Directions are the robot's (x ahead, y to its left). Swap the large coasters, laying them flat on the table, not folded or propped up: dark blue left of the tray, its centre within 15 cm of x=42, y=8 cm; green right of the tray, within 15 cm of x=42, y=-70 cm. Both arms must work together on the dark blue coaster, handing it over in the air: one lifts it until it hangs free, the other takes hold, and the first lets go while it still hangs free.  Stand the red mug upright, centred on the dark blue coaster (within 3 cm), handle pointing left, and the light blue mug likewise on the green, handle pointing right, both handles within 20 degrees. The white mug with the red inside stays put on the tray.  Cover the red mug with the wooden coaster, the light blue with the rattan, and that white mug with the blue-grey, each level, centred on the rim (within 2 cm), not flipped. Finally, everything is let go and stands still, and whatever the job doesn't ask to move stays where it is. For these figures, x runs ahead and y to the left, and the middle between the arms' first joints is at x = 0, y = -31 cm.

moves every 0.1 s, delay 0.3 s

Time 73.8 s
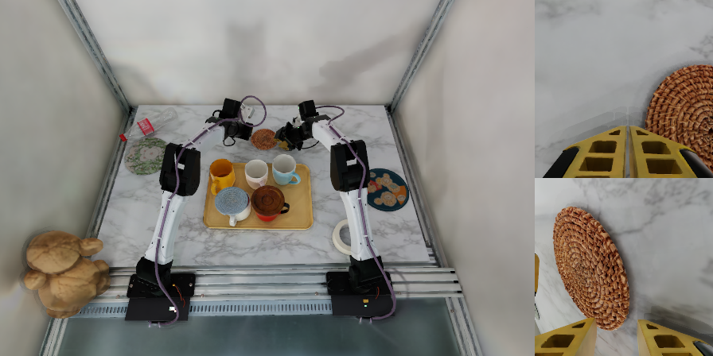C559 R511735439433571522566570474025 L483734453538575555589487456000

R506507505 L505519499
R505506503 L505517498
R504506501 L504509499
R504506500 L502505498
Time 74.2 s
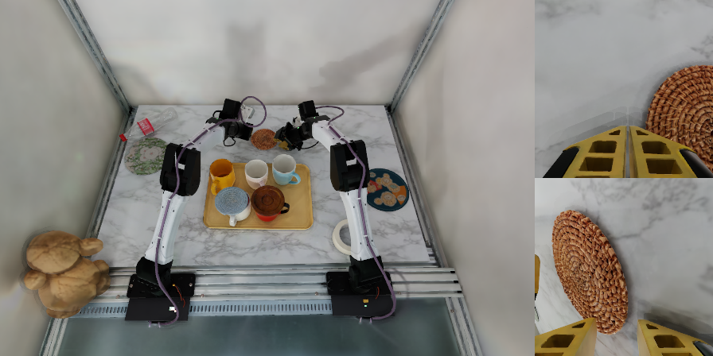C559 R511736439434571523566570475025 L483735454538575555589487456000

R503505499 L500505498
R503505499 L499505498
R503505499 L500505498
R503505499 L500505497
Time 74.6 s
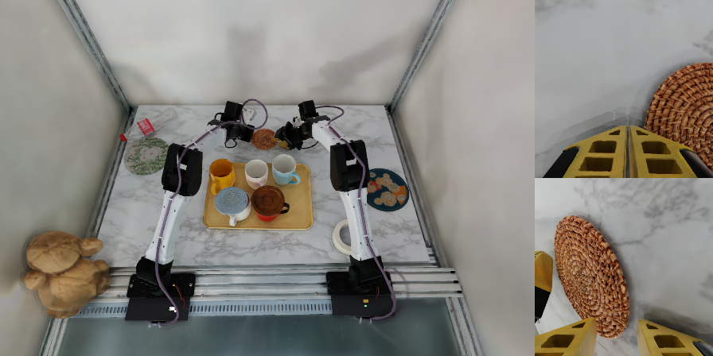C559 R511736440434571524566571475025 L485737454538574555589488455000

R503505499 L499505497
R502505499 L499505497
R502504499 L500505497
R502504499 L499505498
R502504499 L499505498
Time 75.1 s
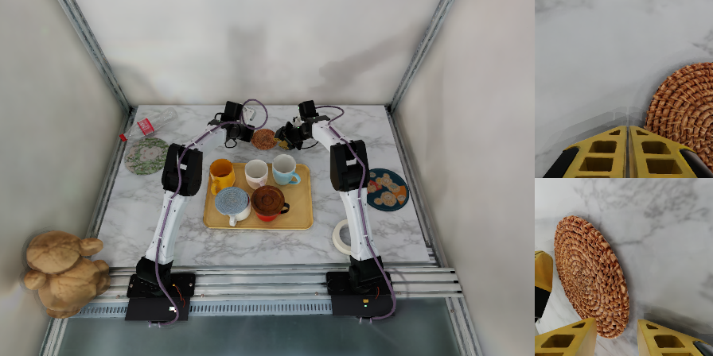C559 R511736440434571524566571475025 L485737454538574555588488455000

R502504499 L500505498
R502504499 L500505498
R502504499 L499504498
R502504499 L499504498
R502504499 L500504498
R502504499 L499504498
R502503499 L499504498
R502504499 L499504498
R502505499 L500504498
R502506499 L500504498
R502507499 L499504498
R502507499 L499504498
R502507499 L499504498
R502506499 L499503498
